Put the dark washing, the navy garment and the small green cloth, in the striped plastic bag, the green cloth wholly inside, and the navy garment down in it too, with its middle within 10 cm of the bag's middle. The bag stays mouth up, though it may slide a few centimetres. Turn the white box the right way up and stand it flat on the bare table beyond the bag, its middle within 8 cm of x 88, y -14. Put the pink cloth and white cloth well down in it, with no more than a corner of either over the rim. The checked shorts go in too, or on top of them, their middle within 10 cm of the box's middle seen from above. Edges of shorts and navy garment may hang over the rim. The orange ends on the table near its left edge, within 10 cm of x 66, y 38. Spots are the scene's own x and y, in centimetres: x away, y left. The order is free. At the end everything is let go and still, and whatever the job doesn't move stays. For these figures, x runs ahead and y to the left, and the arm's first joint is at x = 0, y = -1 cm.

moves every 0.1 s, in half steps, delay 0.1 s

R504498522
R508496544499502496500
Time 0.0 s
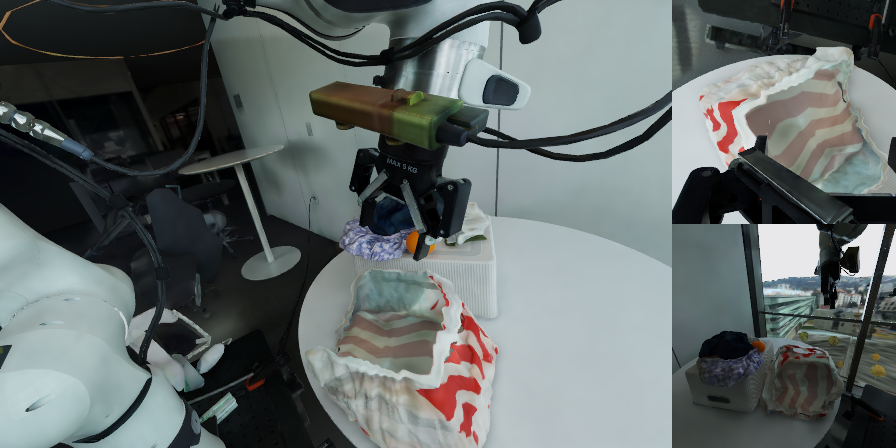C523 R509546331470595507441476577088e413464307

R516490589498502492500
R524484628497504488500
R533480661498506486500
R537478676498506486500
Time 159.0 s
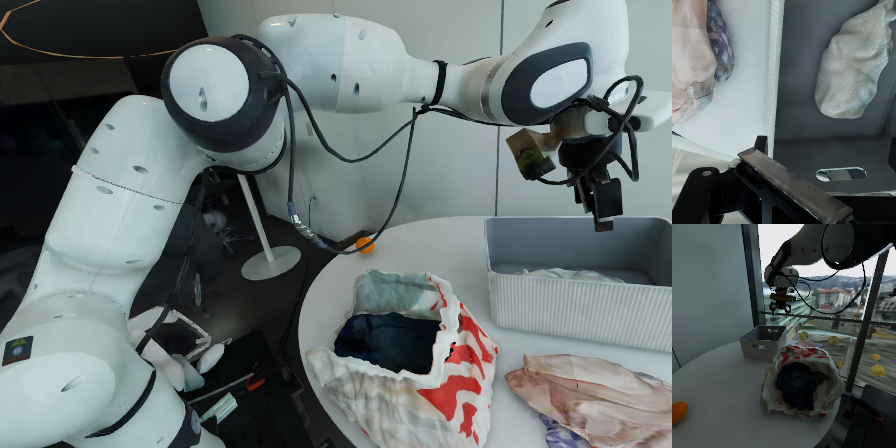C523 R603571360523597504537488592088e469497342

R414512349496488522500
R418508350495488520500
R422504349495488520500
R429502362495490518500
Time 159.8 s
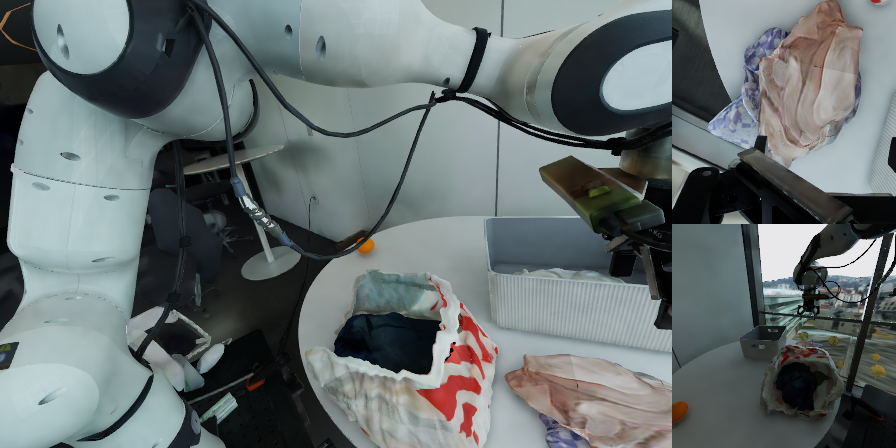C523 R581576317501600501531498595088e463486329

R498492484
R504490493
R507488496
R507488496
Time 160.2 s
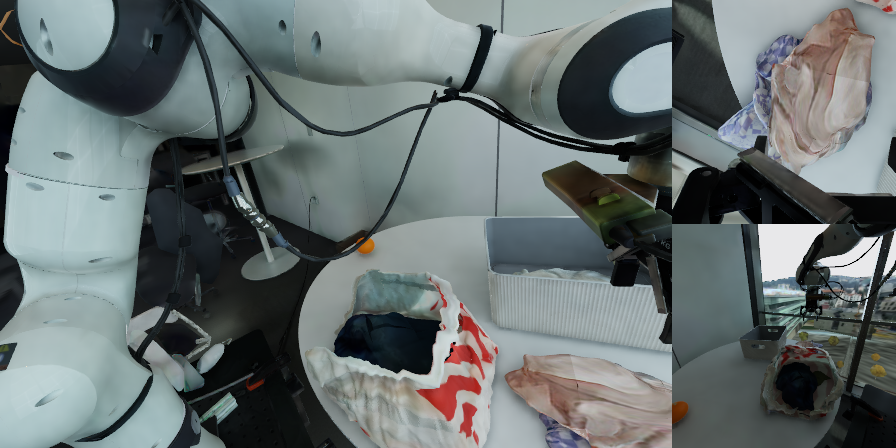C523 R579576314499600501530499595088e462485328

R508488498
R508490500
R508494500
R508498500
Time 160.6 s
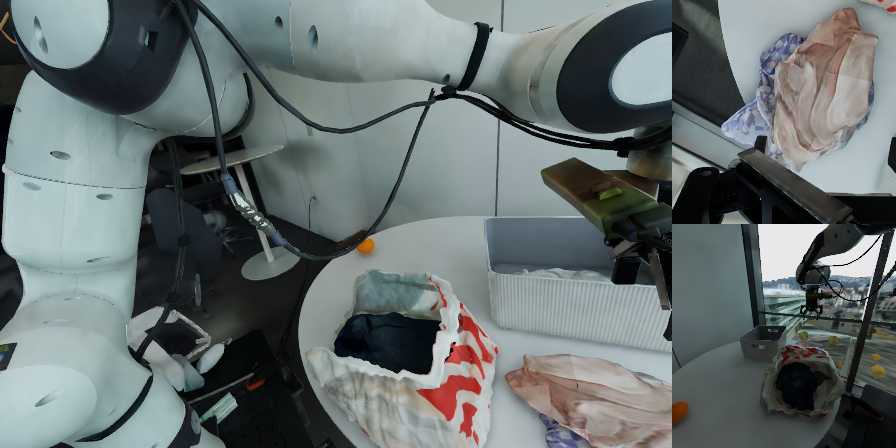C523 R579575314499600500529500596088e462484328

R508500498
R506502498
R506502498
R504502499
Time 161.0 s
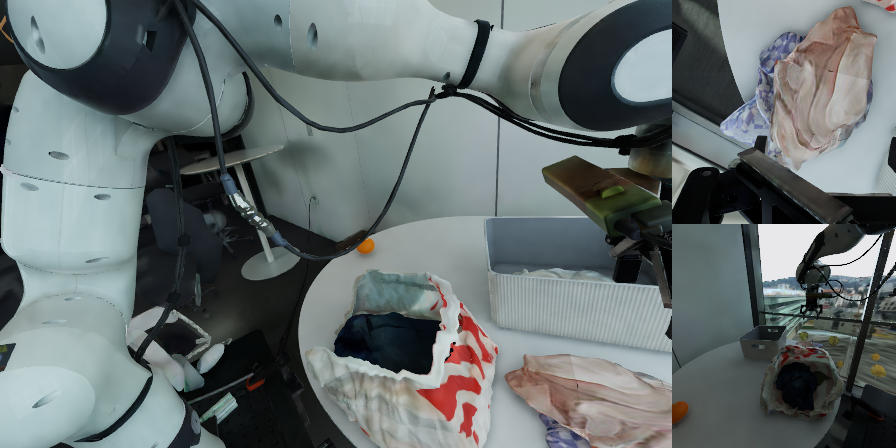C523 R579575314500600500528500596088e462484327

R504502499
R504504499
R504504499
R504504499
R504504499
R504504499
R504504499
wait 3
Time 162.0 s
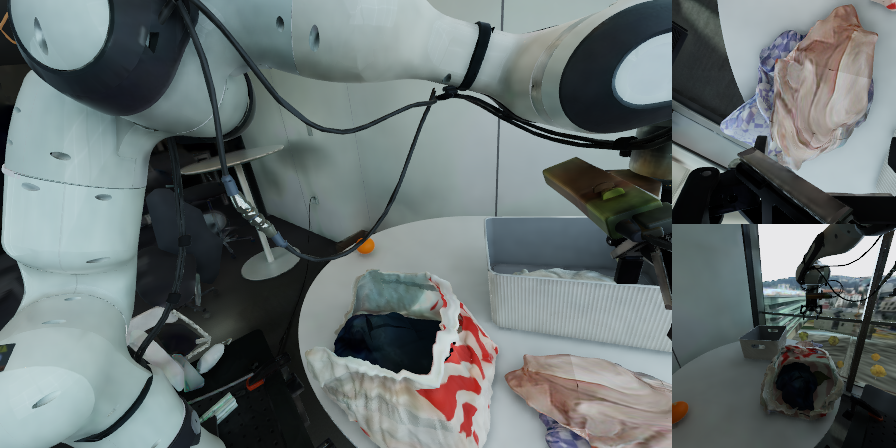C523 R580575314500600500529500596088e462485327

hold
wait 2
R500520500500502500460
R502542499500504500460
R506588498500508500460
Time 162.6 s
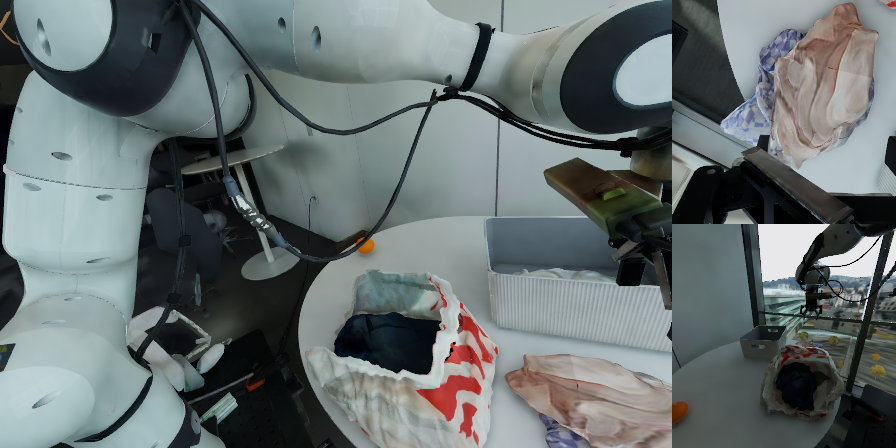C523 R580576314500600499529500596080e463485328

R506626498502512499468
R506658500504516499478
R507674502504520501489
R507674502504520501500
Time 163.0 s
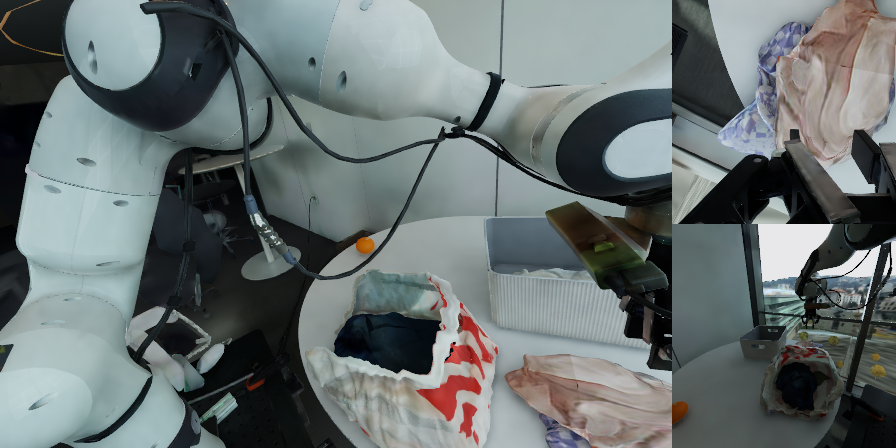C523 R582593313500600498534502594042e468491329

R507670502504518499500
R507642504506514498500
R505616505506510498500
R505588505506506498500
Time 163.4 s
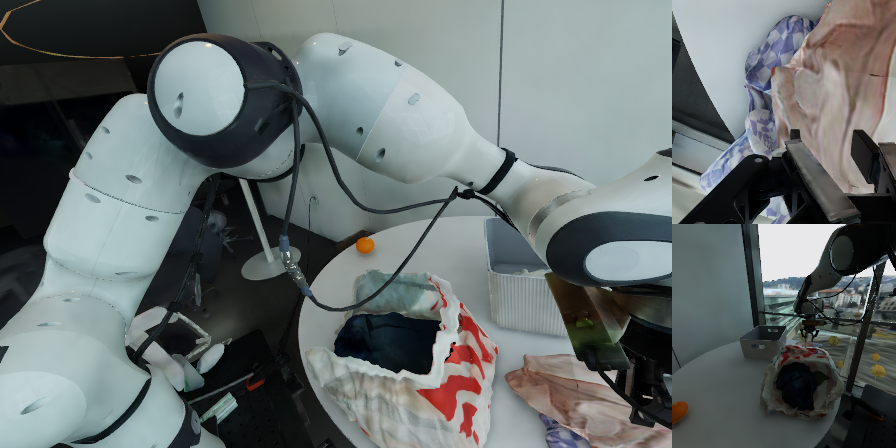C523 R582618312499600498541503591042e475501331

R508568506505504497500
R508554508505502497500
R506548509
R504534507
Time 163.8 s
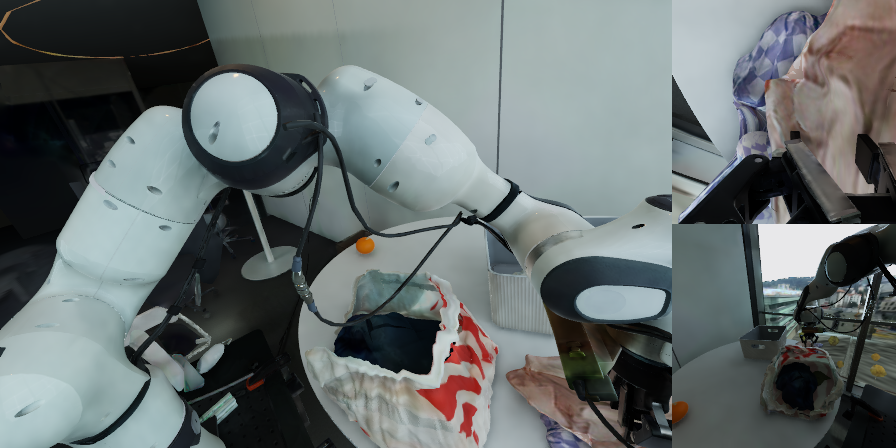C523 R583628312500600498543502590042e479506332

R502530508
R502530508504502499460
R500528508504500499460
R500530506504500501461
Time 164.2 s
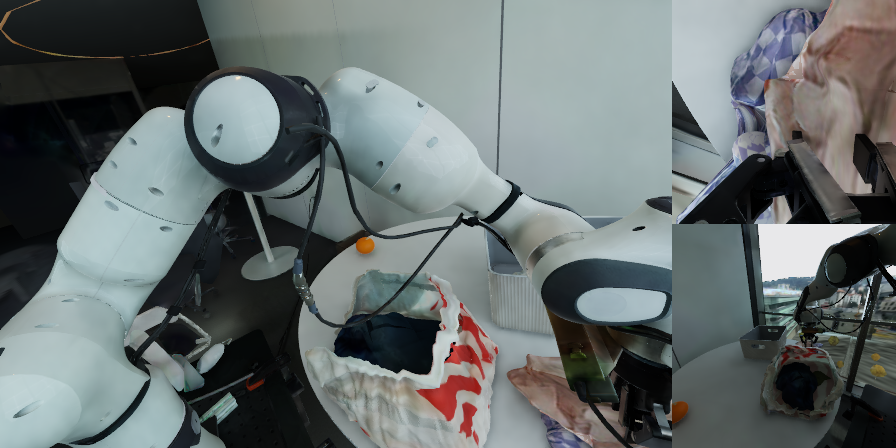C523 R583629312500600498543502590036e479507332

R497532505504502501469
R495530505504502501470
R495530505504502501470
R495530505504502501470
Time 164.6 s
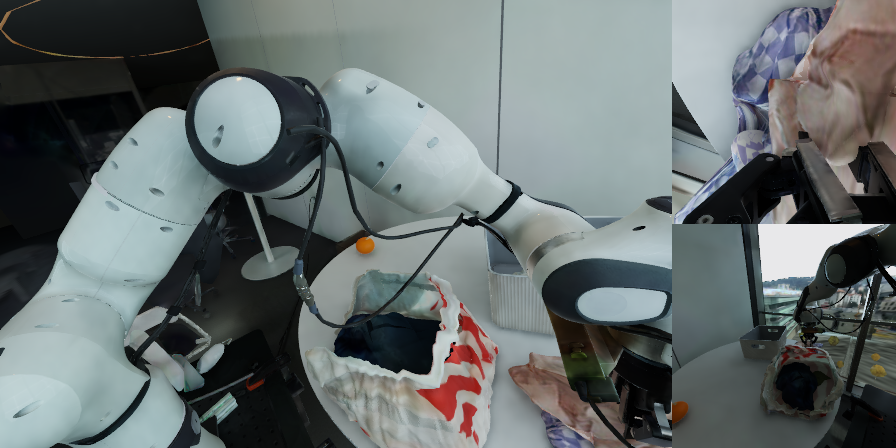C523 R583629312500600498543502590030e479507332

R495530505
R495530505
R495530505
R495530505
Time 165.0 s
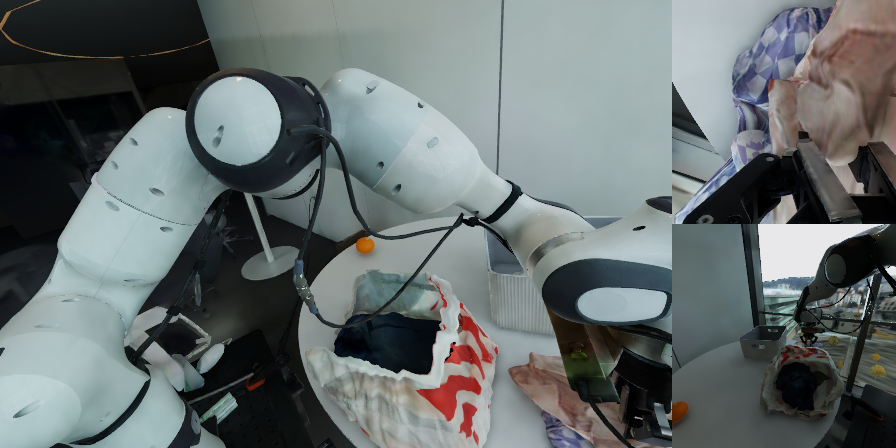C523 R584629312500600498543502590030e479507332

R495530505
R495530505
R495530505
R495530505
R495530505
R495530505
R495530505
R495530505
R495530505
R495530505
R495506505
R495484505
R495434505
R493386506
R487338506
R481306505
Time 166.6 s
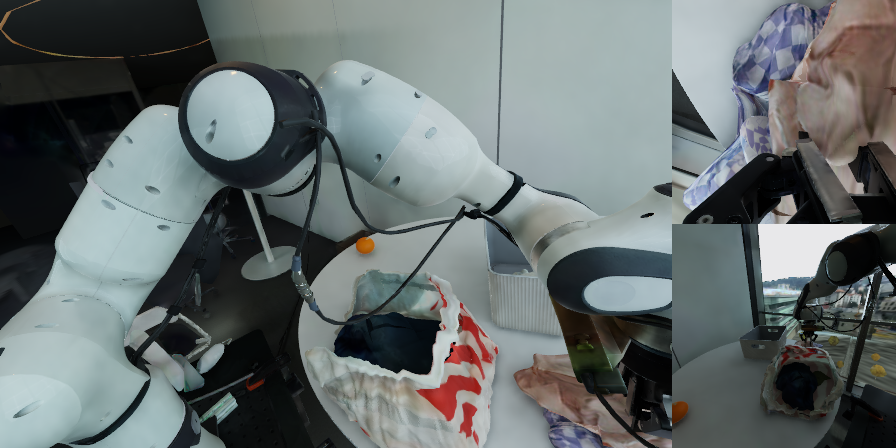C523 R586622312502600498543501590030e478504331

R476294511
R475296515502500501490
R480306526501500498490
R487314537503500495490
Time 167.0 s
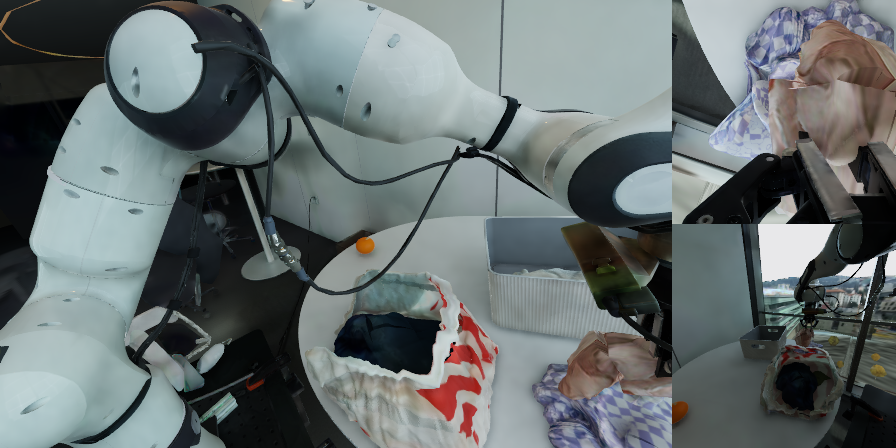C523 R587594313503600499543499590030e470494329

R492330546502500493490
R495342549502500491490
R492380539500500494490
R487412528
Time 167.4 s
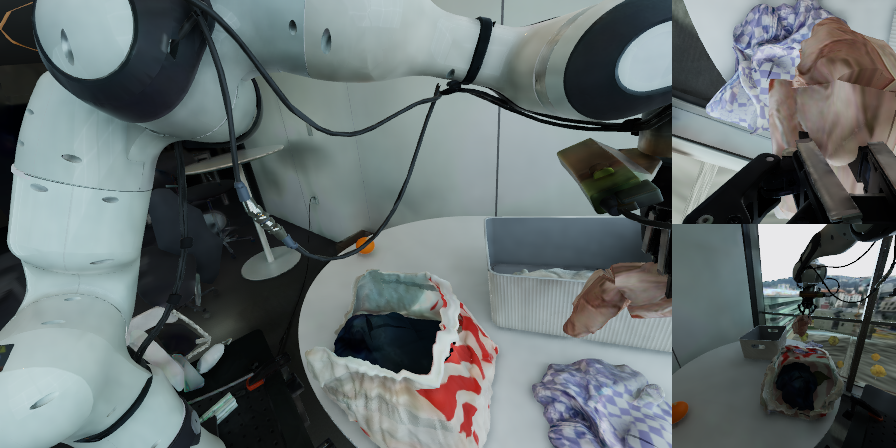C523 R589568319510600500543495590030e464486328

R483452515
R483478505
R481490499
R481494499
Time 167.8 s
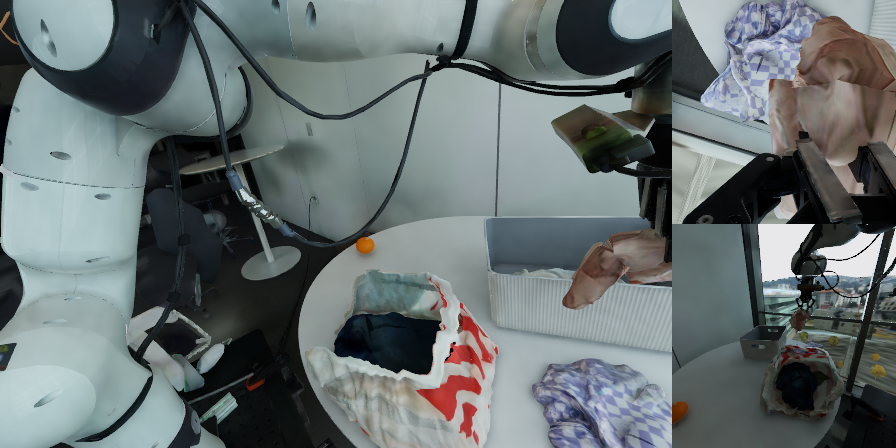C523 R590561322512599501543494590030e462484328

R481494499
R484492502
R488492503
R493494504
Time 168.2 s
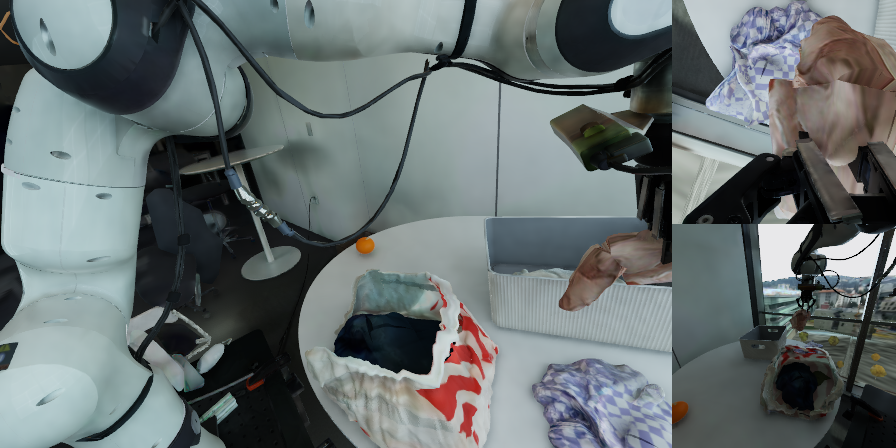C523 R588561321510599500543496590030e461484328

R494496502
R496498501
hold
hold
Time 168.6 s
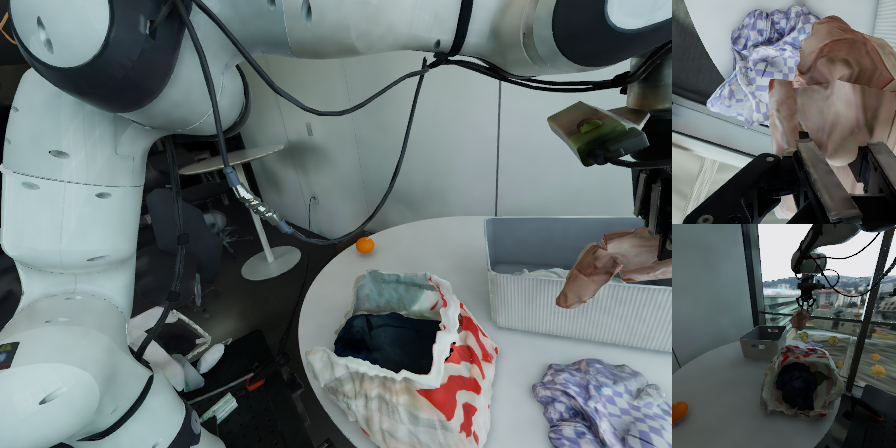C523 R588560322510600500543496590030e461484329

hold
hold
hold
hold
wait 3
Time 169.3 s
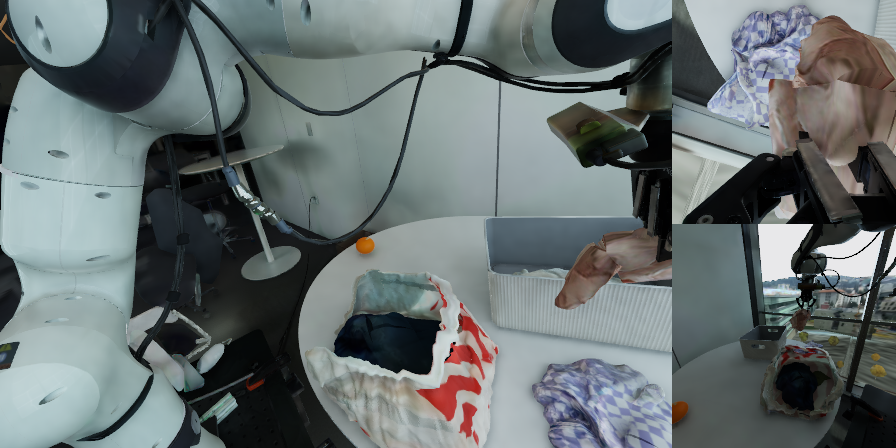C523 R587560322510600500543496590030e461484329

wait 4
R512496520500500494490
R521492538502500491490
R540486580502498485490
R555482613504498478490
R569476641505498474490
R579472653507498471490
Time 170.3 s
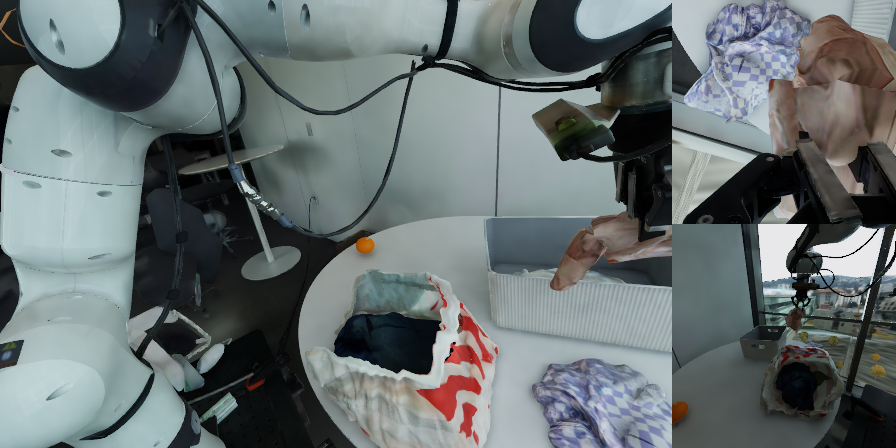C523 R591558333517599501542492590030e460484331

R585472655507498471490
R593476653507500471490
R599480651507500471490
R601484653506500469490
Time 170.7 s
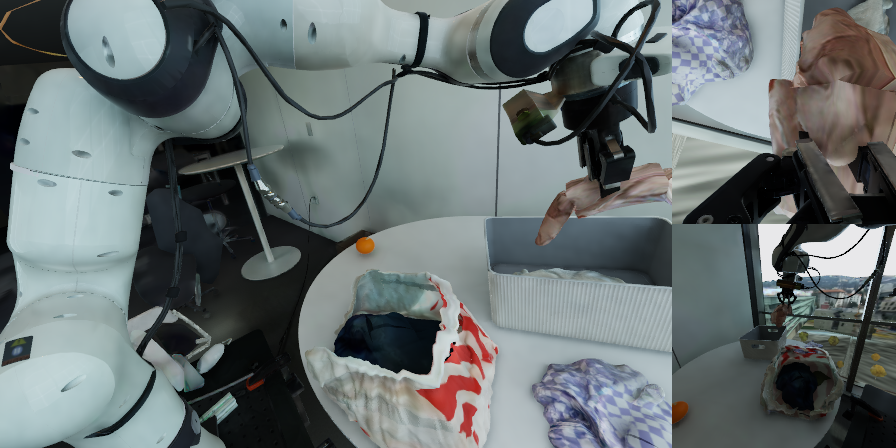C523 R600552357530595505539483591030e460486337

R601502653505500472490
R597520652503500472490
R577562618501500479490
R559596581496500486490
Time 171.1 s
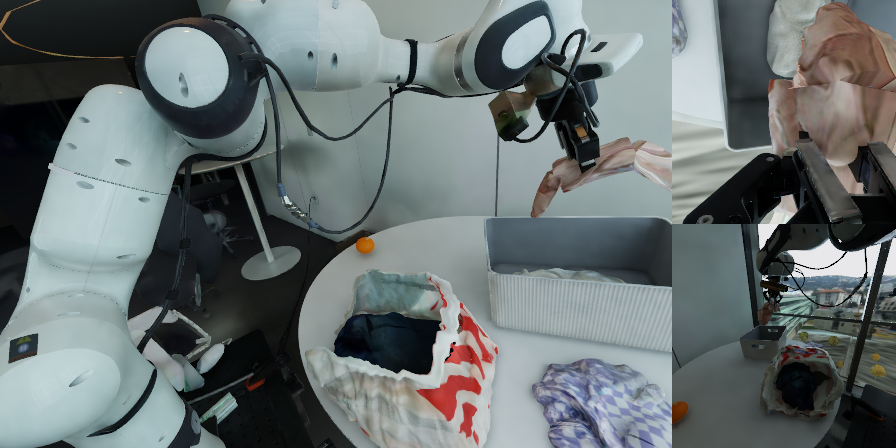C523 R609550379542590507536476590030e465494344

R541620543494502493490
R528626519493502498490
R519624507491502498490
R512624505491502498490
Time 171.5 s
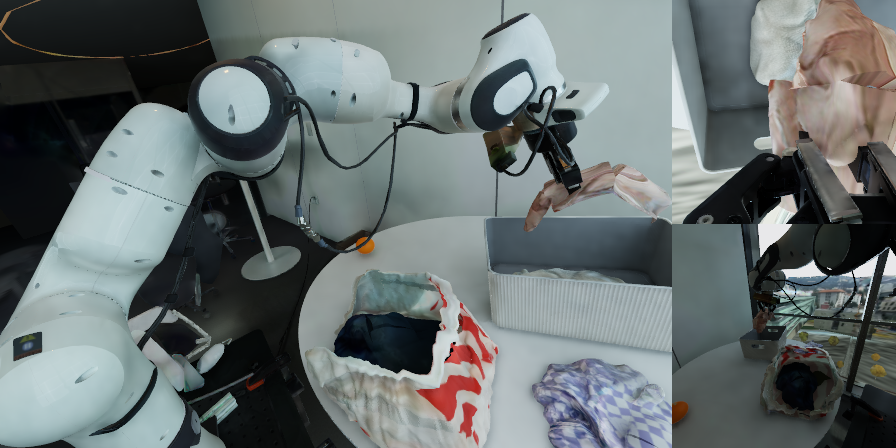C523 R613566387545589504536478591030e468503350

R507624504492502500490
R503626503492502500490
R506626498490502501490
R507628496490502501490
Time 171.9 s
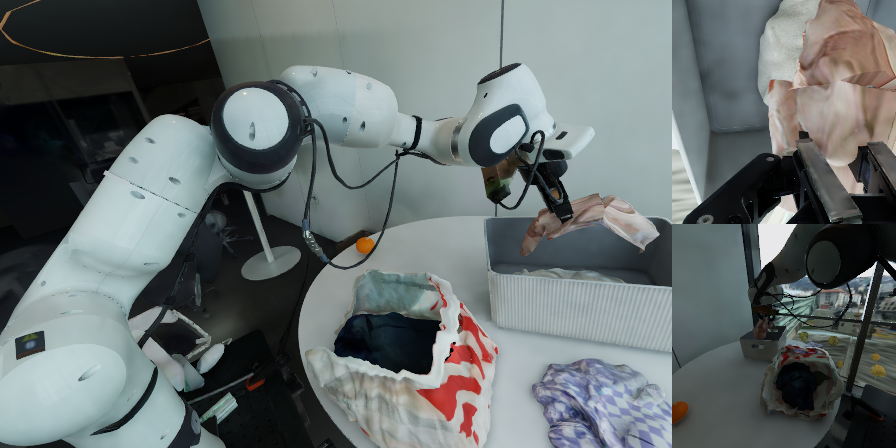C523 R612583388543590501536482591030e470509353

R519614493493502498490
R528600490495502497490
R536586488
R544576486
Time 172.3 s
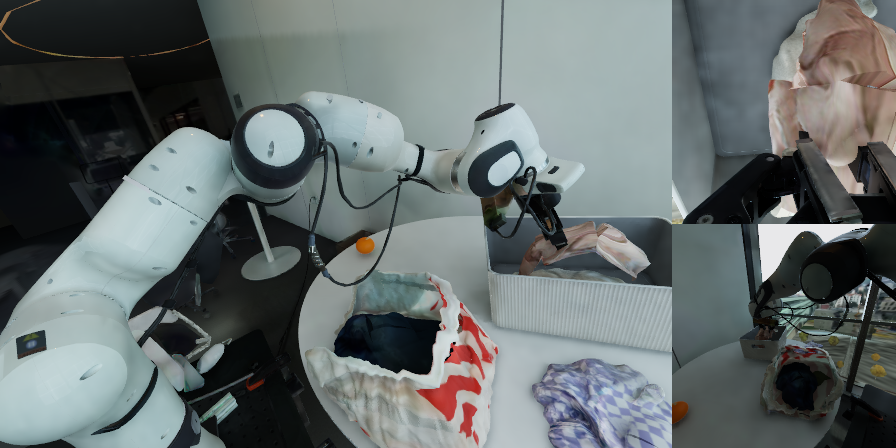C523 R612599387543590497538486592030e472516355

R552572484
R554574485
R551570490
R548566493
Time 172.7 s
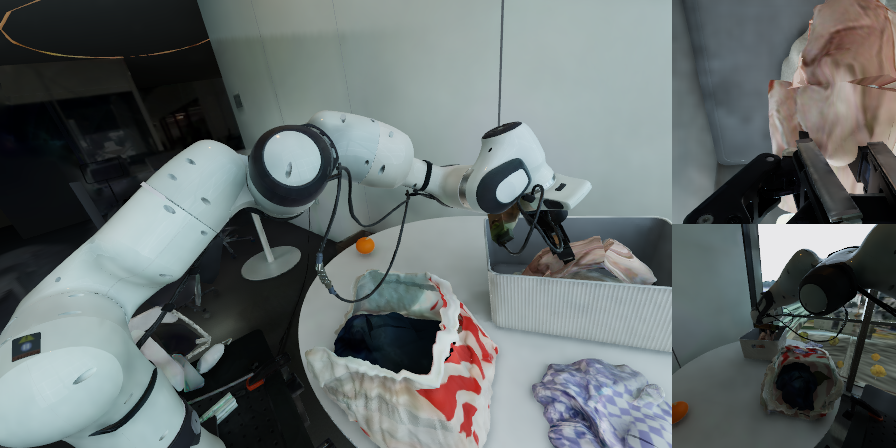C523 R615607385543590495538487592030e476523355

R537550498
R528536503
R520526505504498499540
R516520506504498499540
